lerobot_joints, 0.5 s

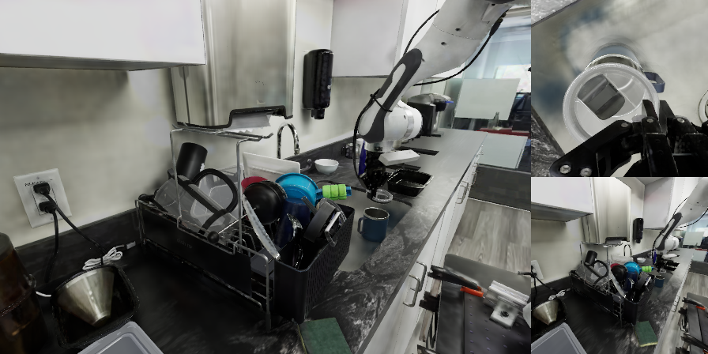R joints -34 26 -6 -125 4 150 -11, 431 -360 186, -1 0 -100, 54 84 -1, 9. Camera 246 559 570, 55 -76 -34, -81 -58 -1
{"j1.pos": -33.8, "j2.pos": 25.5, "j3.pos": -5.9, "j4.pos": -124.6, "j5.pos": 3.7, "j6.pos": 150.2, "j7.pos": -11.3, "grip.pos": 10}

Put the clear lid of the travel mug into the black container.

{"j1.pos": -37.1, "j2.pos": 25.0, "j3.pos": -6.7, "j4.pos": -118.9, "j5.pos": 3.6, "j6.pos": 143.4, "j7.pos": -15.4, "grip.pos": 0}
